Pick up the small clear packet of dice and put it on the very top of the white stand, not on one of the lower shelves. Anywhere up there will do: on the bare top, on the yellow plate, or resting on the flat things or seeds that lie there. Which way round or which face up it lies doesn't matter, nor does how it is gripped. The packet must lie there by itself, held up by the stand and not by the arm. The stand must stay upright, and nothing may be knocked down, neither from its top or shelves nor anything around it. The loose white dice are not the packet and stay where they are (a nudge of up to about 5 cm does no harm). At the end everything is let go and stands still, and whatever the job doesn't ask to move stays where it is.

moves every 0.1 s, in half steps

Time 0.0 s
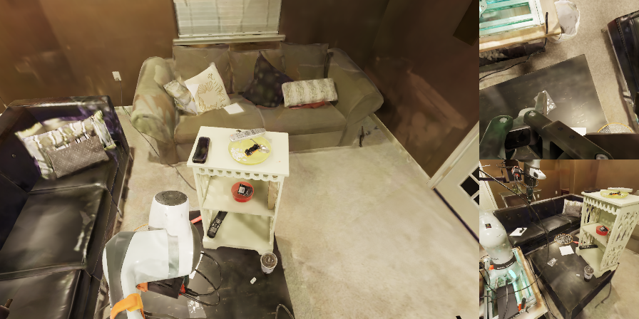C545 R445699312479594475403483520088e504630218

R499530510500500500480
R499558519500500500480
R499604535500500500482
R496636546500498500492
R496662555
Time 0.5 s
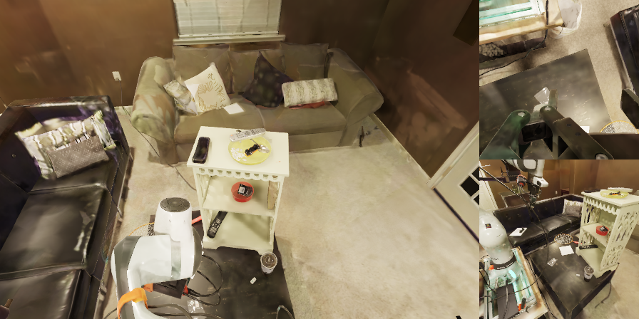C545 R445713317479595476404484521067e503628224

R495674557
R494678560
R494678563
R492678564502494504500
R488678566505490502500
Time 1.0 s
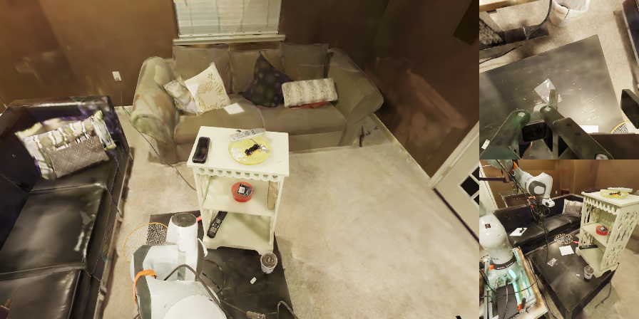C545 R445742327480595477403485520067e498624243

R488678566512486500500
R488680566518480499500
R493682566523476496500
R495684566527472494500
R494684567528470494500
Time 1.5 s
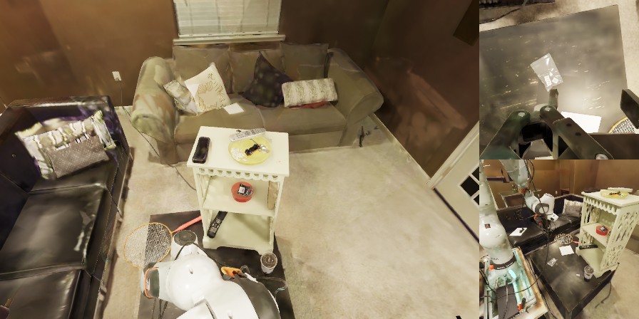C545 R445778339485598489401485506067e492629276

R491686567528468494500
R488688566529468495500
R487690567531470494500
R486694565530472493500
R486698562532472492500
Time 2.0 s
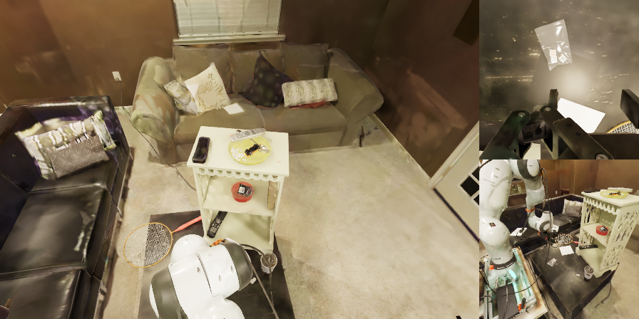C545 R445810348489599506402490484067e480649304

R486700558532474492500
R489702554532472492500
R492692548528474494500
R495682544524476494500
R495656541519482497500
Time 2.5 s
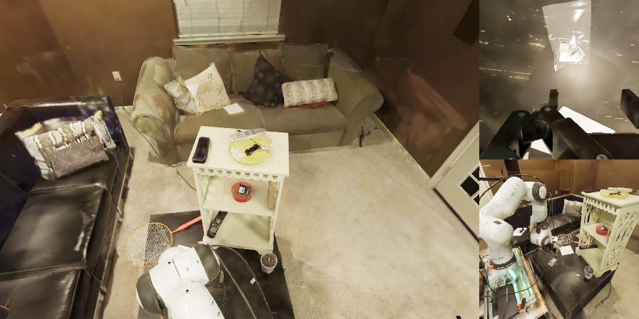C545 R444843352491598519404497471067e462680316

R495632537514486497500
R494596535511490499500
R492568532509494500500
R493538529507494501500
R495518523506496499500
